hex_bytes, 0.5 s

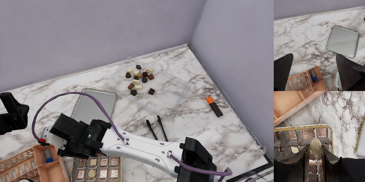R -208 657 151, -57 82 2, 6 1 100, 21. L -350 430 208, -13 42 90, 99 -1 15, 87. Camera 765, 0 85 53, 100 0 0

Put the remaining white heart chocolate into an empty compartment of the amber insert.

80E5FA8448937CD74BE99800800800800800800000
